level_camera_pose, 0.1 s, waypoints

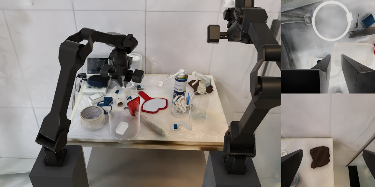R 328 449 952, 3 63 77, 100 0 -4, 86. L -79 703 1022, 4 99 17, 95 1 -31, 15. Camera 741, 0 59 81, 100 0 0
R582612488503563577600500496086 L480676505504599517595501469015

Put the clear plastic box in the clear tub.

R582612488503563577600500495086 L480680506504598517595501469015
